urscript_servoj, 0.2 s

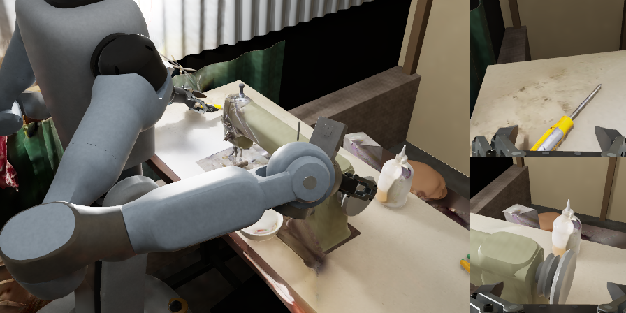R joints -128 52 107 122 50 -35 -52, 292 -452 271, 74 32 -60, 37 -93 -3, 103. L joints 84 -70 -31 -115 -15 28 -4, 469 271 24, 87 -2 -50, -9 -99 -10, 79. Camera -339 -950 909, 48 64 -60, 80 -59 0
servoj([-2.2380, 0.9091, 1.8761, 2.1259, 0.8662, -0.6134, -0.9109]) # right
rq_move(0) # right
servoj([1.4741, -1.2241, -0.5340, -2.0045, -0.2560, 0.4934, -0.0655]) # left
rq_move(59) # left

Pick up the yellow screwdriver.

servoj([1.4648, -1.1977, -0.5106, -1.9868, -0.2797, 0.4737, -0.0924]) # left
rq_move(58) # left
